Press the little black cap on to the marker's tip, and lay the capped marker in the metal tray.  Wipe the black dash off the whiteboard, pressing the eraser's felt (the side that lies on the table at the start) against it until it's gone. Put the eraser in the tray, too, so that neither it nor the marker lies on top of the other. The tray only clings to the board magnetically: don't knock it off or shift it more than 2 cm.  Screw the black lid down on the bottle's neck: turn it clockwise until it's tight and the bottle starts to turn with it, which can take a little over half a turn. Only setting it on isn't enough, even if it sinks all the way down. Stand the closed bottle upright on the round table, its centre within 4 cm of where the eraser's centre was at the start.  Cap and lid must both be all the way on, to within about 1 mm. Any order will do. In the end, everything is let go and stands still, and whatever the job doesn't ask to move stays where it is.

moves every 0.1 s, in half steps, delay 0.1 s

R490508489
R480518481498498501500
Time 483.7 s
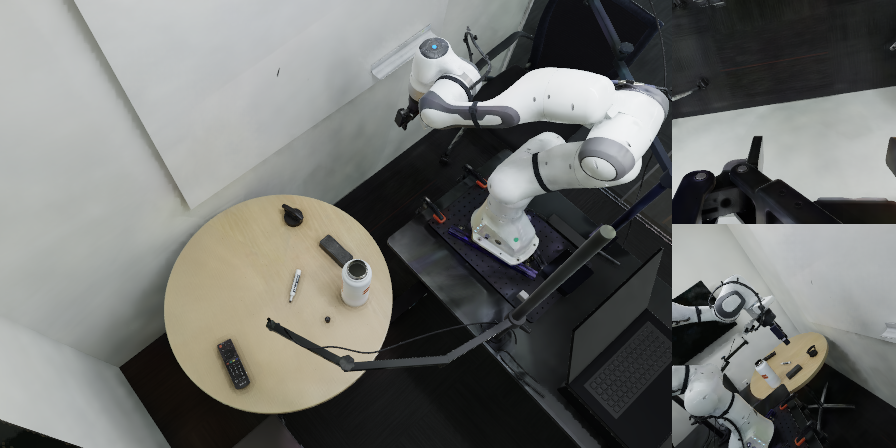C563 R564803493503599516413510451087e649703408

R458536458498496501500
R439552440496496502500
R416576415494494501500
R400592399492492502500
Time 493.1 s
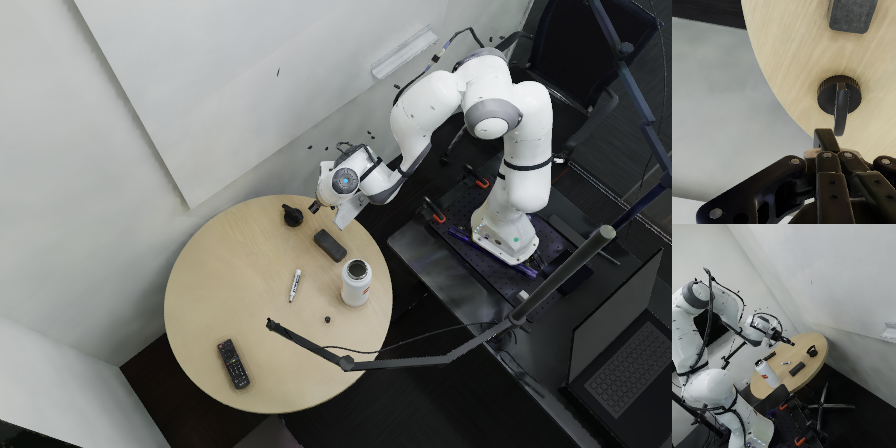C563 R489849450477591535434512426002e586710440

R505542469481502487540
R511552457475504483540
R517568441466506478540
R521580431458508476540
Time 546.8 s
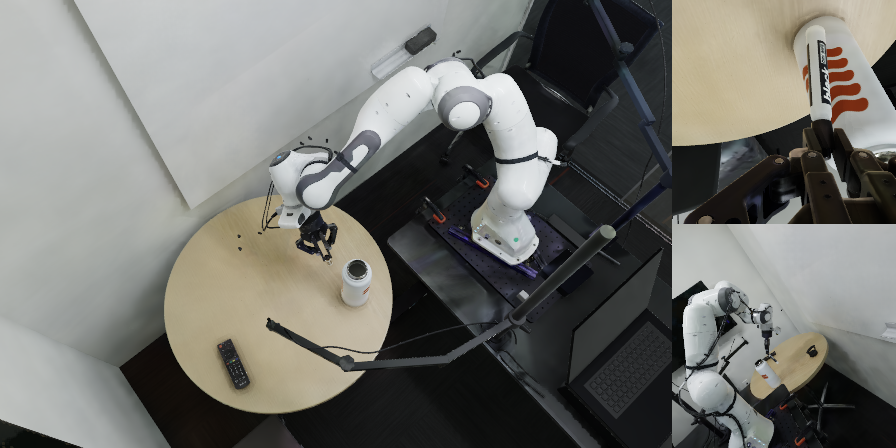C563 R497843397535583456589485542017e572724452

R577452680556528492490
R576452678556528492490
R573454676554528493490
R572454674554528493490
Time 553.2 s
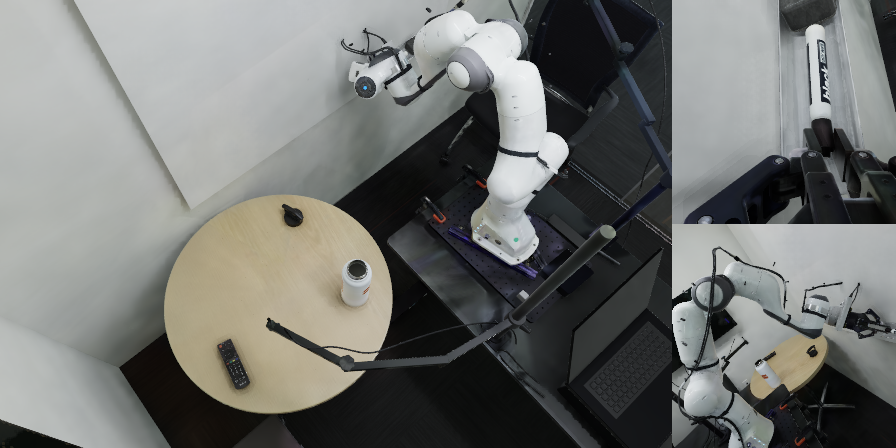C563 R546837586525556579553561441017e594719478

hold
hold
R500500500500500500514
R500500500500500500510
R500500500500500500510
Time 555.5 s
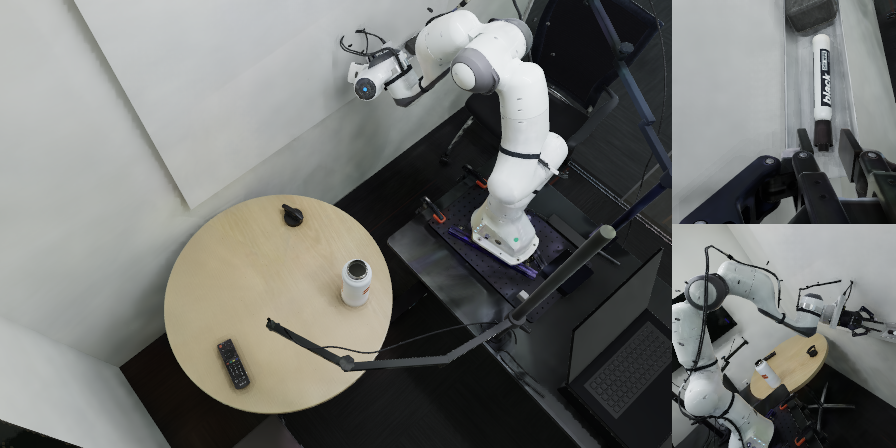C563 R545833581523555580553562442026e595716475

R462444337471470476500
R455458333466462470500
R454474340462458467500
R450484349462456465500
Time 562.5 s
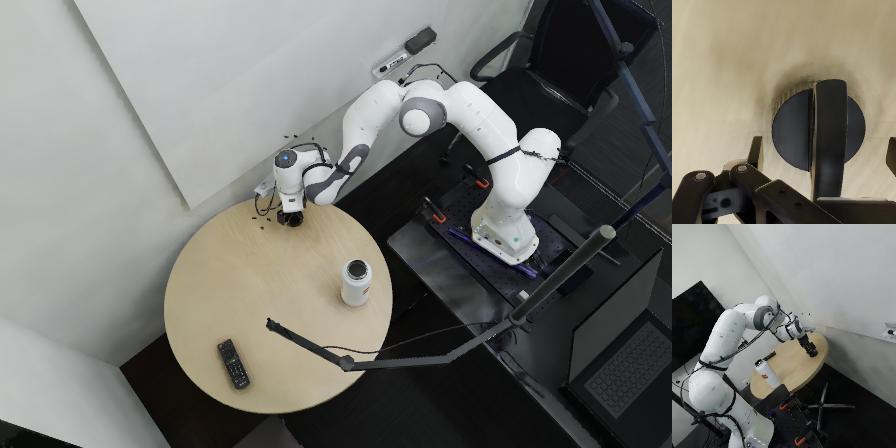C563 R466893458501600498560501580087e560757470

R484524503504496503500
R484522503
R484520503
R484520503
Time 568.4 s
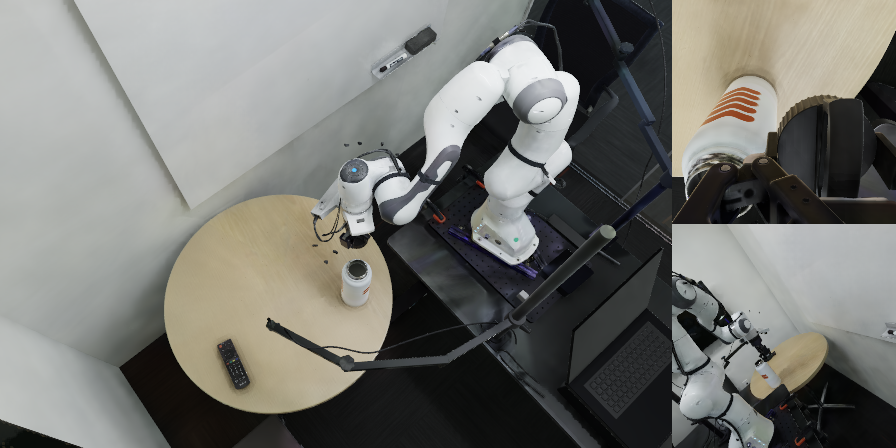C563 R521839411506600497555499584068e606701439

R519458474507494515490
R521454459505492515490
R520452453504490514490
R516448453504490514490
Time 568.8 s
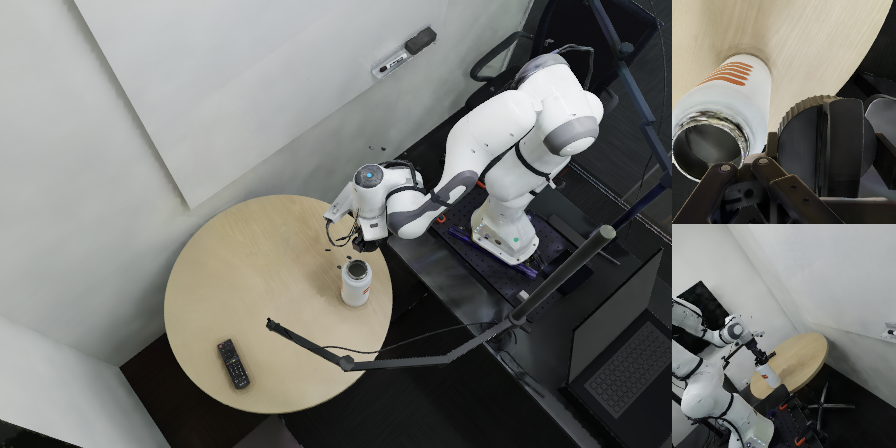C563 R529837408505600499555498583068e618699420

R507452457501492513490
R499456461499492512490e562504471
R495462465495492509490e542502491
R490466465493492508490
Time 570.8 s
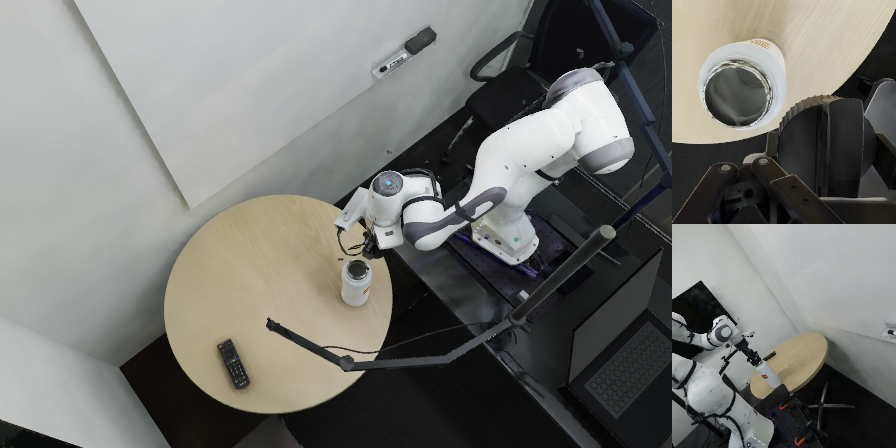C563 R533830400500600501551500586068e632700412

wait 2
R493502494
R486502489
R473502475
R462502465
R447504452501504502490
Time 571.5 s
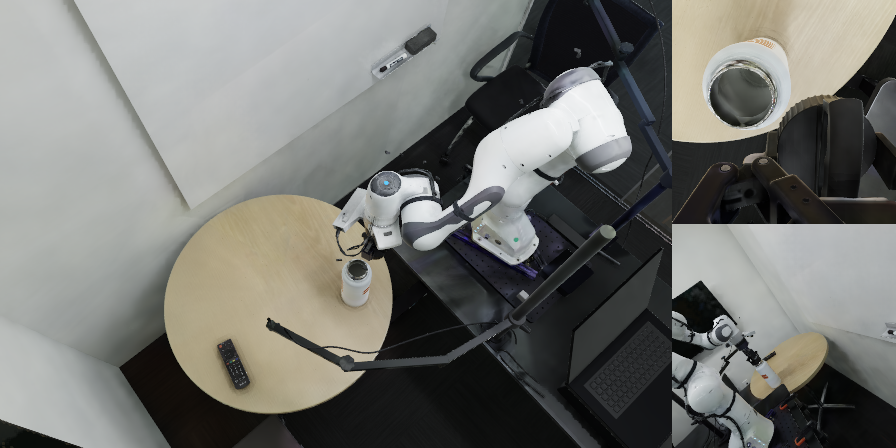C563 R531830399500600500551500586068e630700413

R435504442
R435506440498506501490
R439504440496506502490e385500613
R451506448492506502490
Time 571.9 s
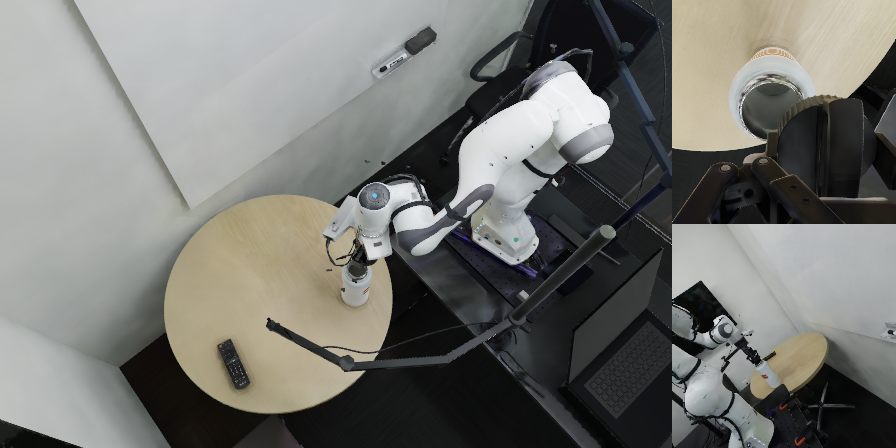C563 R526830394501600504551496586068e621699417

R464508455490506502490
R476514467492506502490
R482516475495504504490
R485516478498504505490
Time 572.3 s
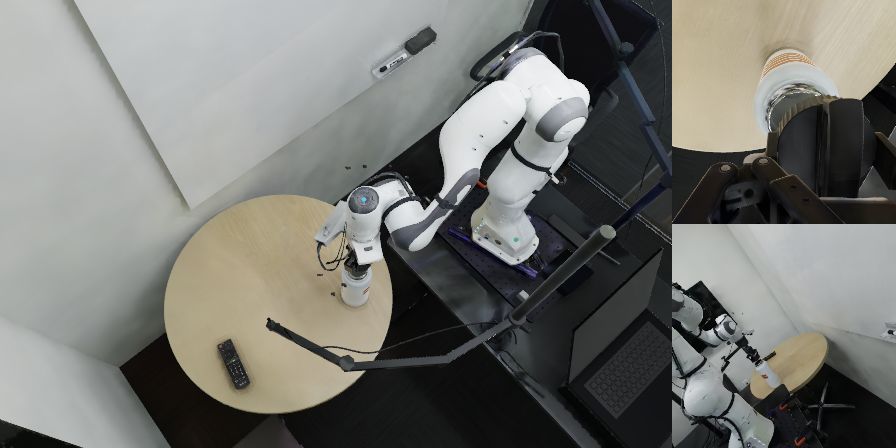C563 R521831390502600502552498586068e610699429

R490518478498504505490
R490520478498502505490
R491524480499502507490
R489526481499502507490
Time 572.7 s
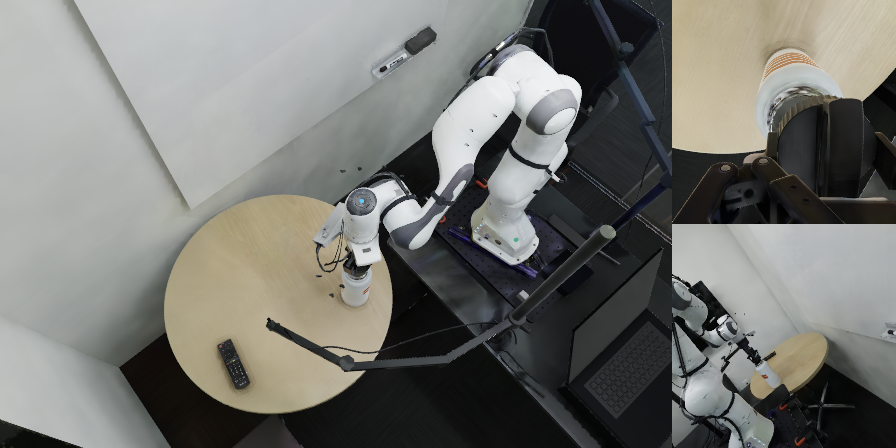C563 R520834390503600501552498585068e606700434

R491530480499504507490
R493532479498504505490
R493532479498502505490
R501534484
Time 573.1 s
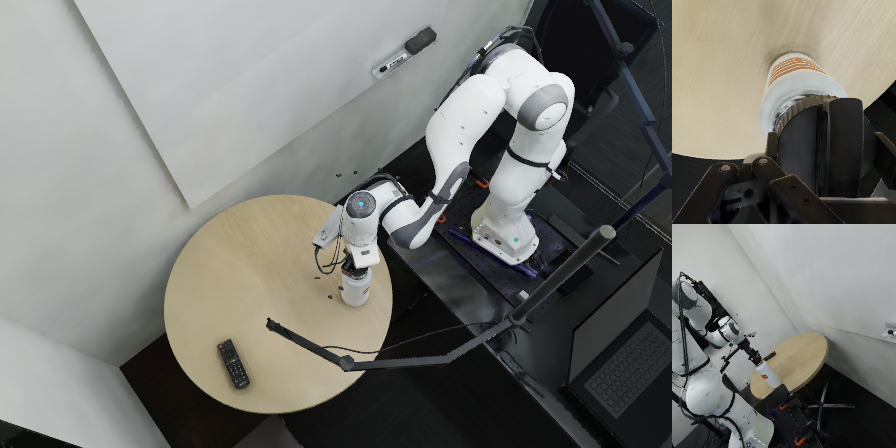C563 R519836390501600501552499585068e602702436

R507536490
R508532494
R502524490
R499516487499504507490
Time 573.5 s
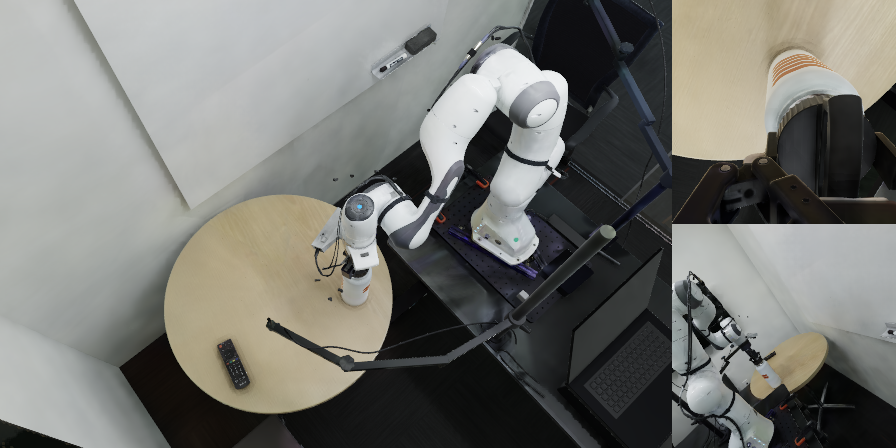C563 R519839389503600500552498585068e599703439

R500512487501502506490
R501512488501502506490
R501512488501502506490
R502512490
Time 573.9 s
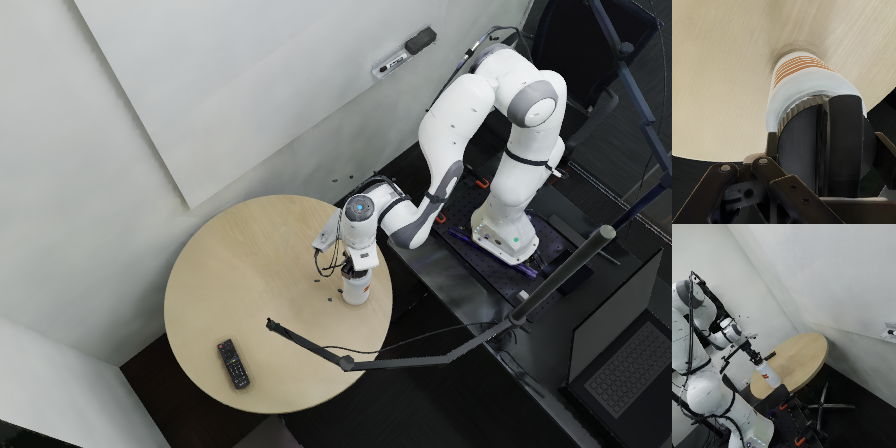C563 R519840389501600500552499585068e598703439

R506510493
R506510493
R507510492
R507510492
R507510492
R506510493498518501490
R504508494498534501490
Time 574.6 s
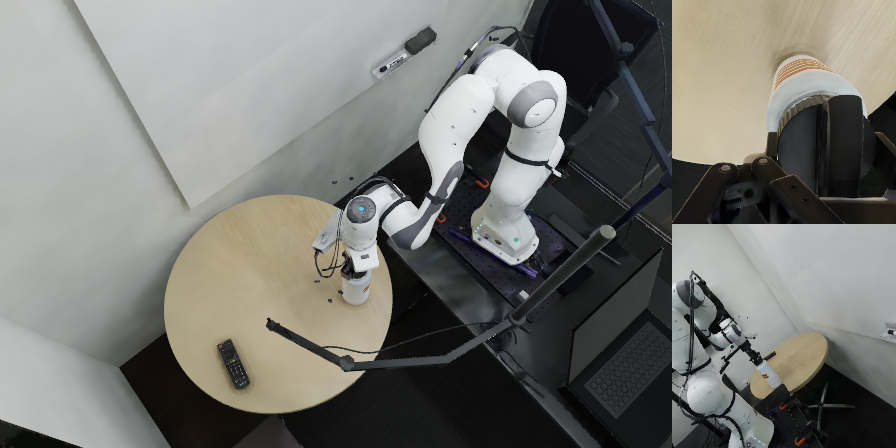C563 R518840389500600501552499585068e598703439

R506508495498562501490
R507508497498584501490
R508510498500598500490
R512512501499606498490
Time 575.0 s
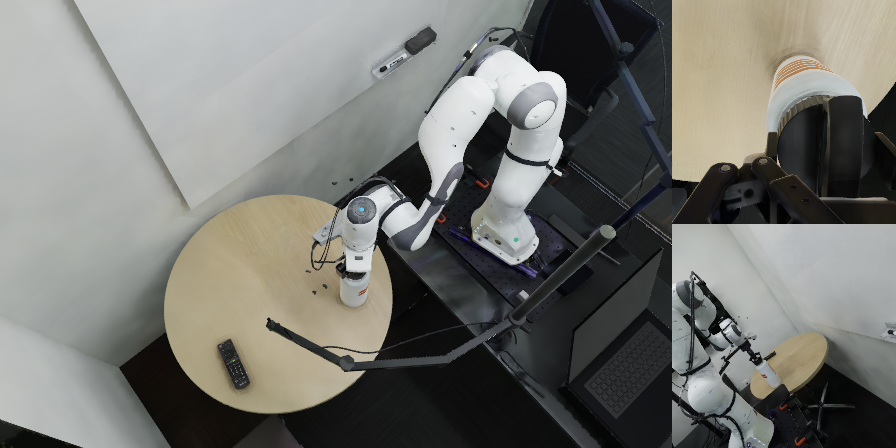C563 R517840388499600500576501565068e598703438

R514516502499608498490
R517518499498610496490
R521518497496612497490
R522518494496612497490
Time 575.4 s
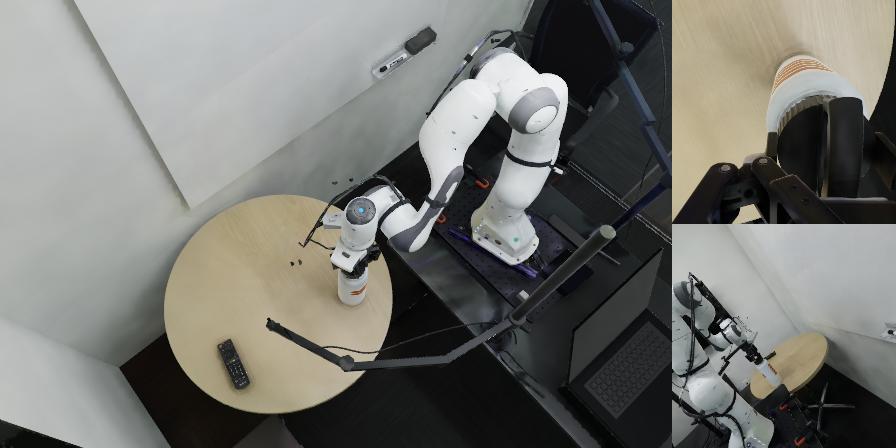C563 R516840388498600502597501524068e598703436

R522518494496612497490
R522518494496610497490
R522518494496610497490
R522518494496612495490
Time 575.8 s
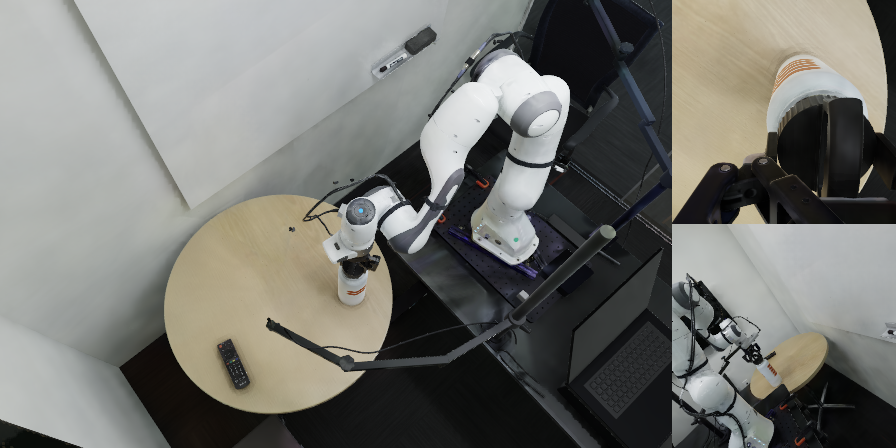C563 R516840389498600502595502469068e599703434

R522518494496612495490
R522518496496612497490
R517512494497610499490
R513506494497610499490
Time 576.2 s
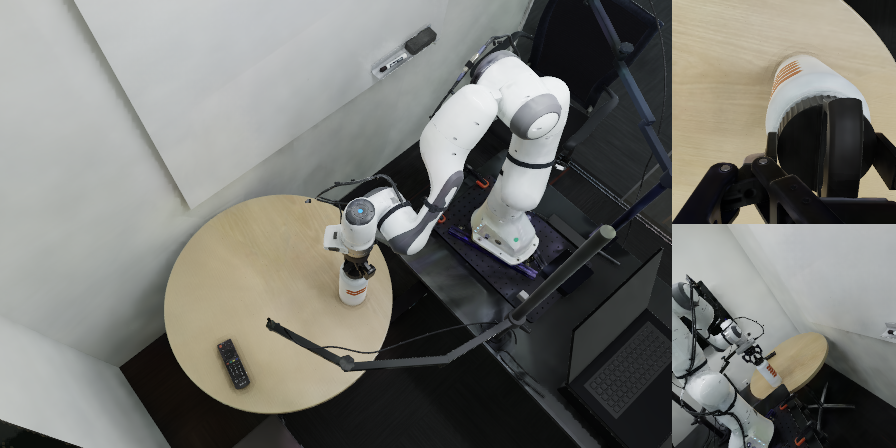C563 R517842389500600501558501418068e599703432

R515506493497610499490
R515506493497610499490
R515506493497610499490
R515506493497610499490
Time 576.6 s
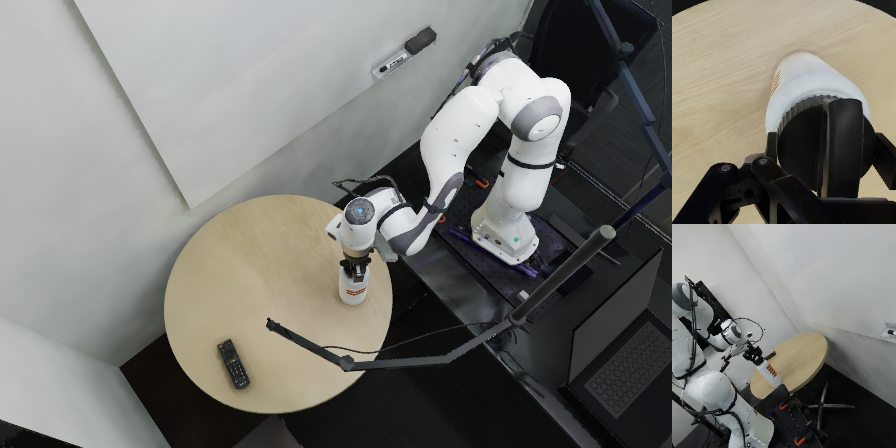C563 R517842389500600501506501400068e599703431

R515506493497594499490
R515506495497578499490
R515506495497550499490
R515506495497528499490
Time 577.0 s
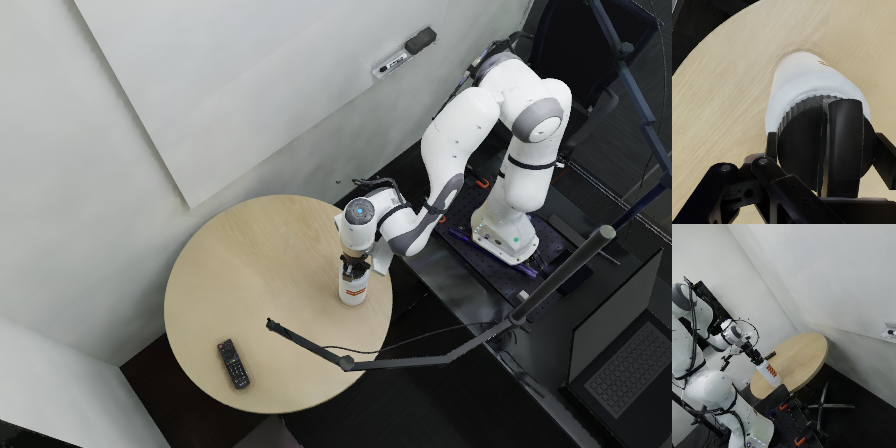C563 R517842389500600501462501408068e599703430

R517506494497516499490
R515506495497510499490
R515506495497506499490
R515506495497506499490
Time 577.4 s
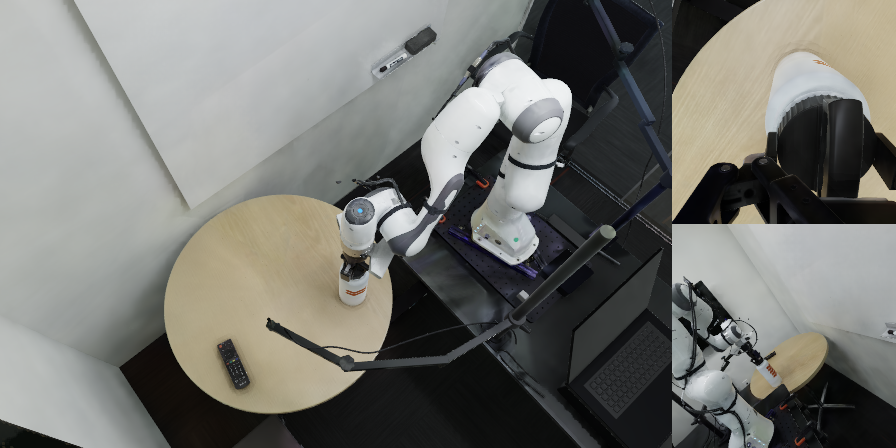C563 R517842389500600501455501411068e599703430

R515506495497506499490
R515506495
R514508496497520499490
R512510497497536499490
R512510497497562499490
R514510496497584499490
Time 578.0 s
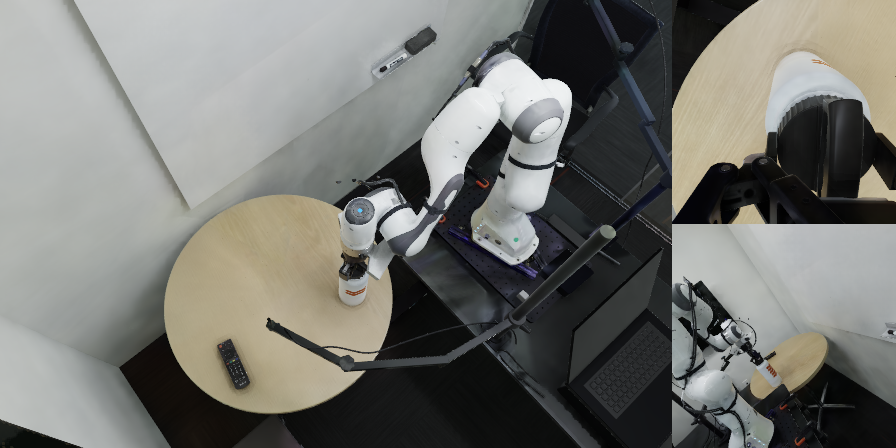C563 R517842389499600501446500416068e600703430

R514510496496596497490
R515510495496604497490
R515510495496590497490
R517510494496576497490
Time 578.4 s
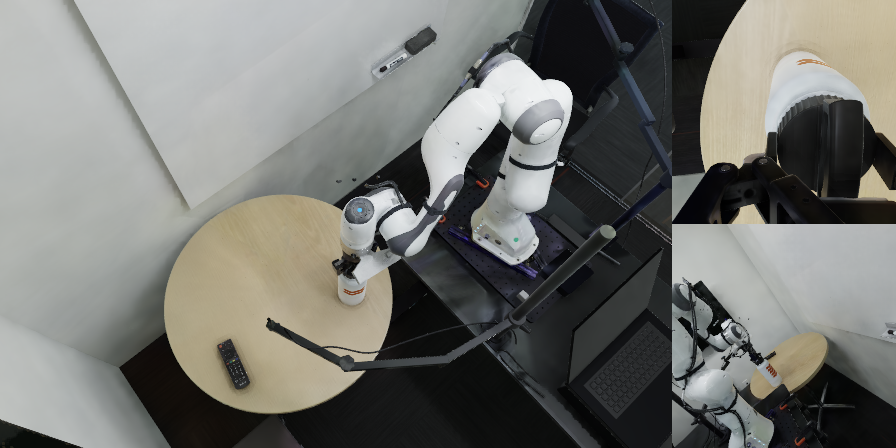C563 R516842389499600501414500449068e600703430

R518510492496550497490
R518510492496530497490
R518510492496516497490
R518510492498510496490
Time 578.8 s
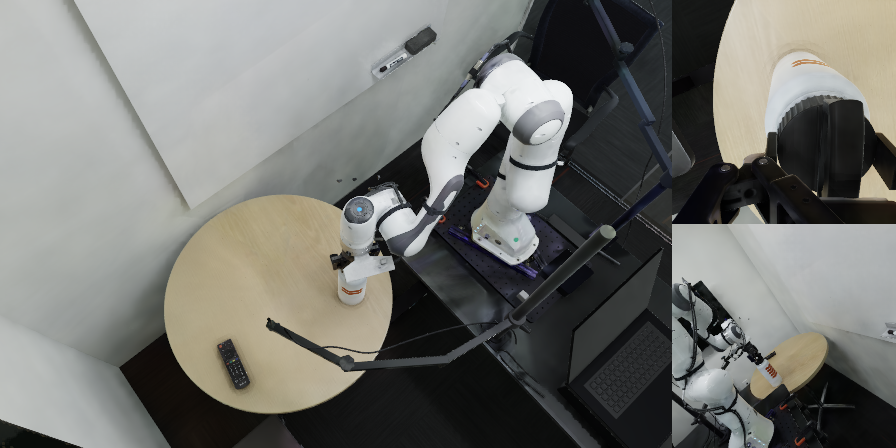C563 R516842389499600501404499471068e600703429

R518510492498506496490
R518510492498506496490
R518510492498506496490
R518510492498506496490
R516502492
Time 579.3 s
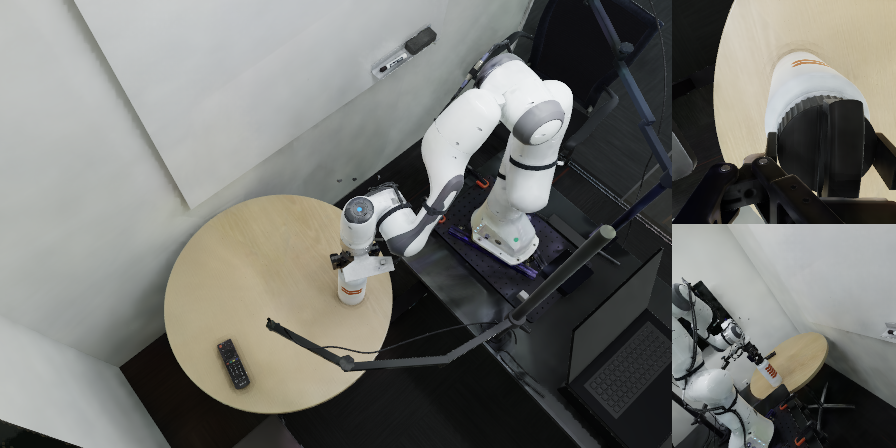C563 R516842389499600501404499472068e600703429

R515492493
R511476495
R508458498
R492440530499506498490
R477424559
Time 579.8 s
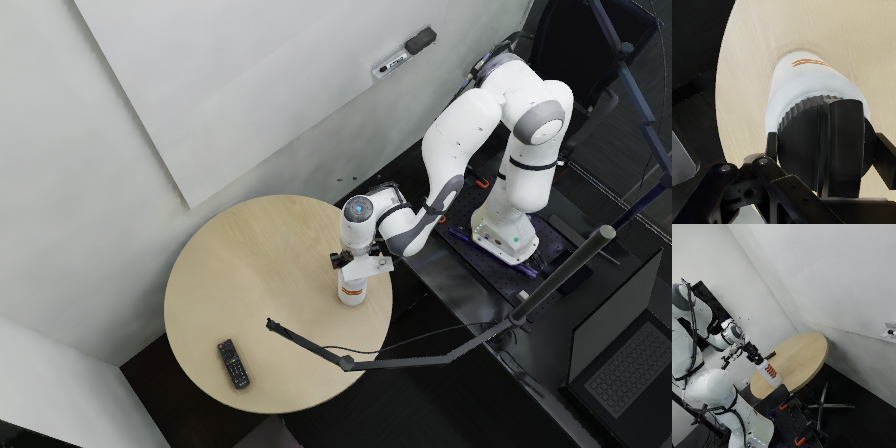C563 R516841389500600500403500475068e601703429

R463434596500506500490
R458450619499508498490
R458470628499510498490
R459482625498510496490
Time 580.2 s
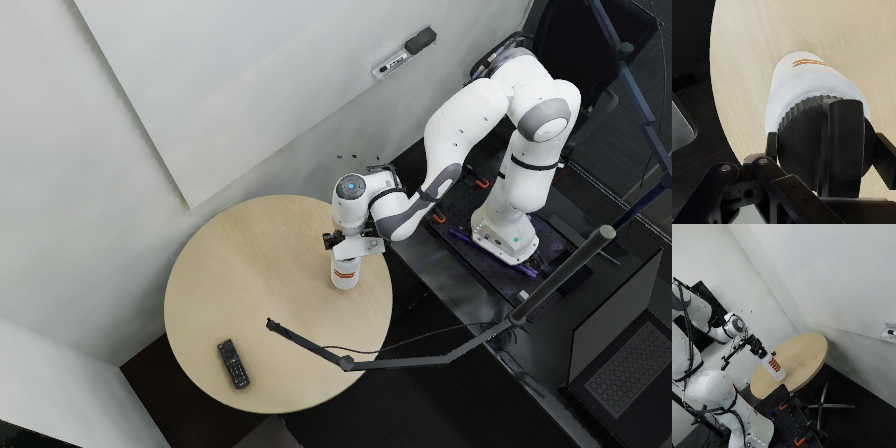C563 R510835403499600500402499480068e604701431

R466488602498508496490
R469492581498506496490
R473498557
R476504544
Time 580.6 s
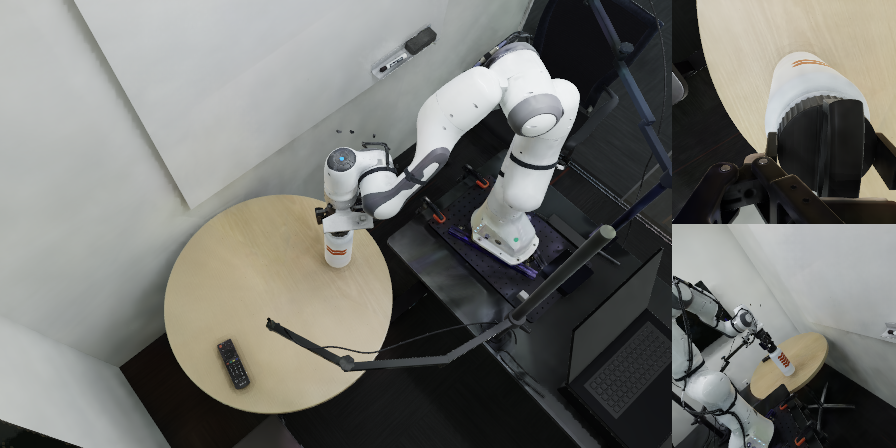C563 R505834421499600500401499486068e602702435

R482510528
R488514517498494496490
R491516509499494498490
R491516504
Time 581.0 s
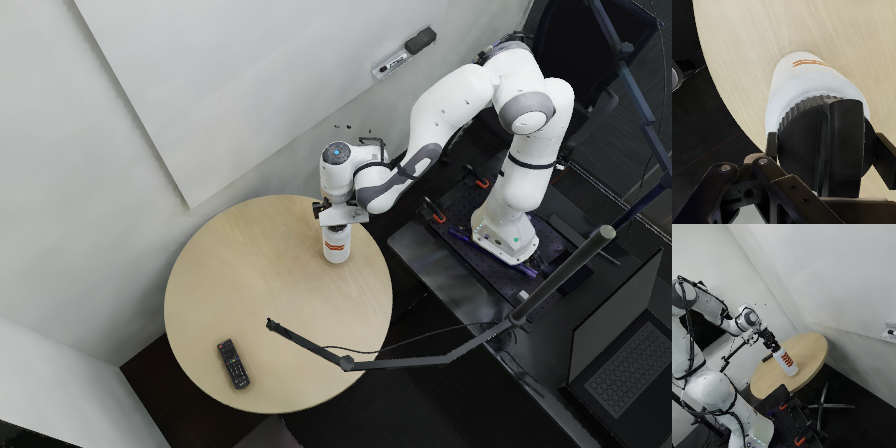C563 R503837425500600500401500487068e599703437

R490512502
R488510503
R488506503
R490504502
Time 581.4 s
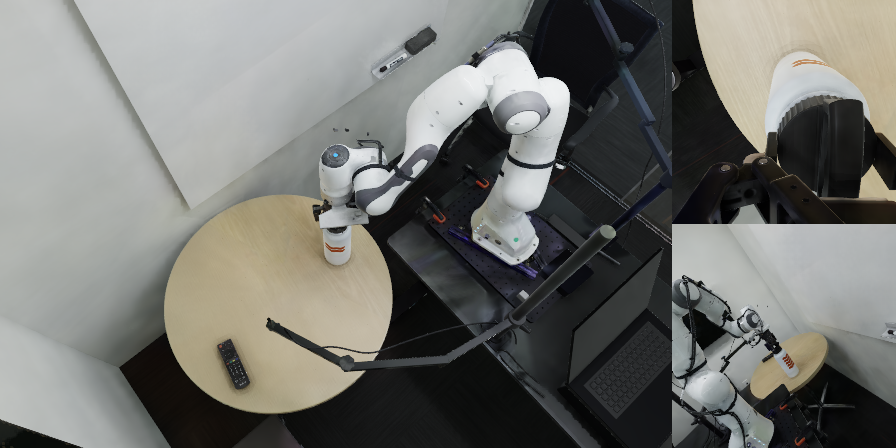C563 R504840425501600499401501486068e597704438

R490502502
R490500502
R490498502
R493500503
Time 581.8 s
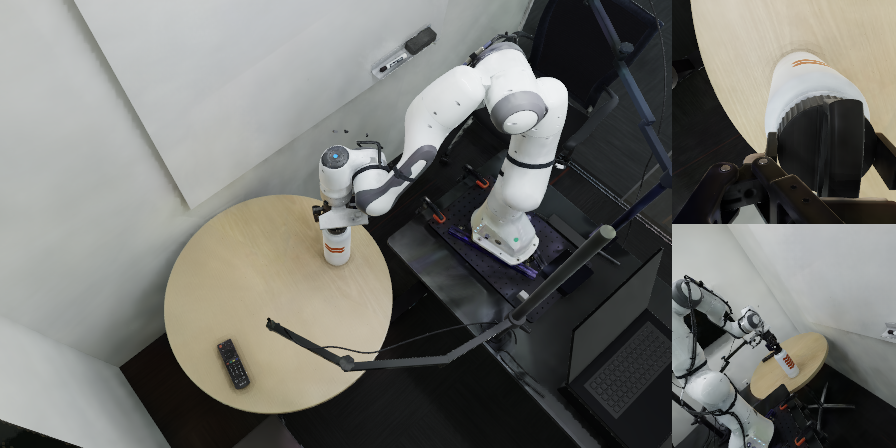C563 R503841425501600499401500485068e596704438

R493500503
R493500503
R493500503
R493502503
R495502503
R495500503
R497500499
hold
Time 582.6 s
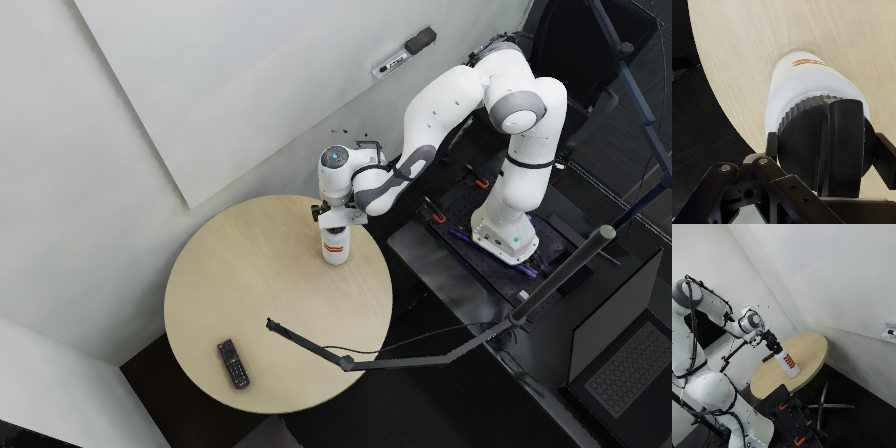C563 R502841426500600500401500484068e596704439

hold
hold
hold
hold
hold
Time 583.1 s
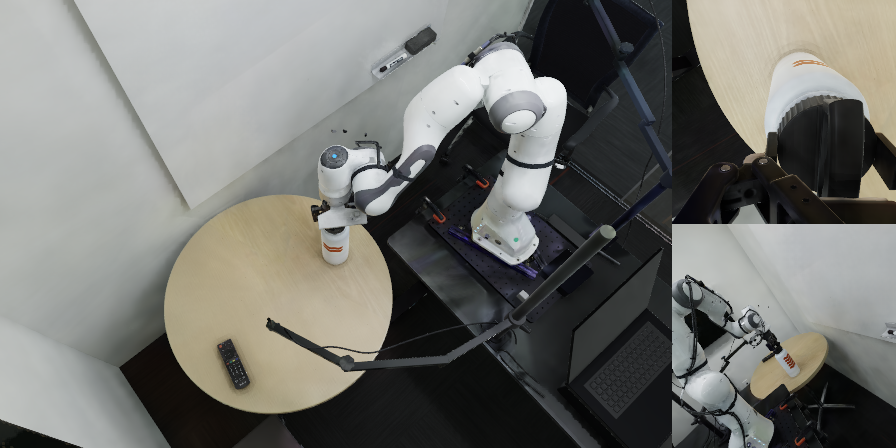C563 R502842426500600500401500484068e595705439

hold
R502500499500500500519
R502500499500500500519
R502500499500500500519
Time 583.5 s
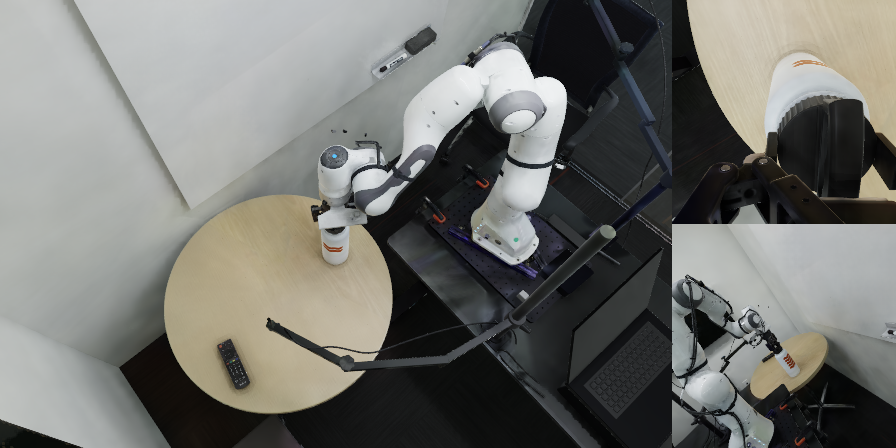C563 R502842426500600499401500484071e595705439

R502500499500500500513
hold
hold
hold
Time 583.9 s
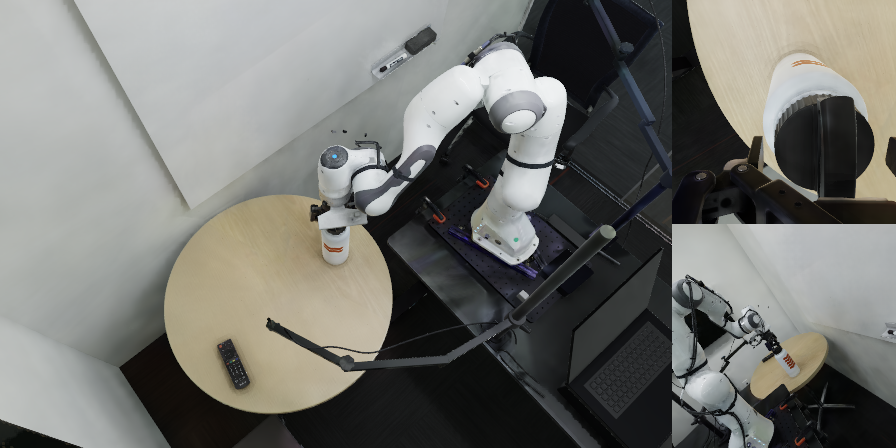C563 R502842425500600499401500484087e595705439

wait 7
R501484502
R501466502
R503430501
R504398500
R507386497
R509386496
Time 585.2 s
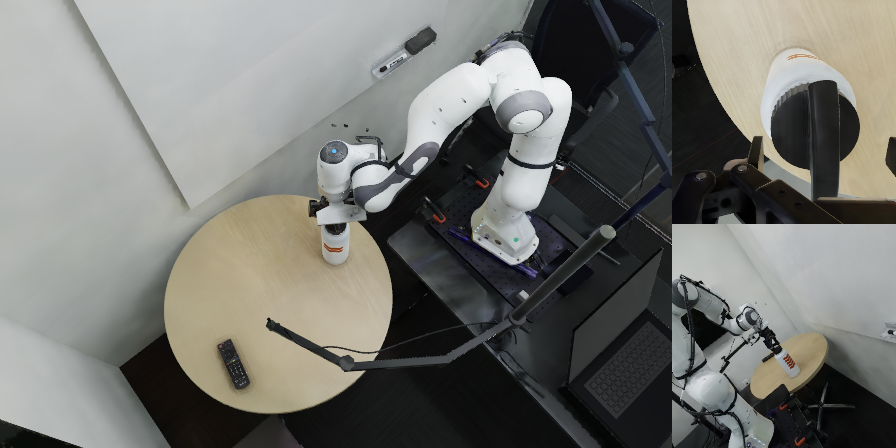C563 R501834426499600500401499485087e600703437

R513408494
R513428494496496495500
R512450492496496495500
R510464493496496495500
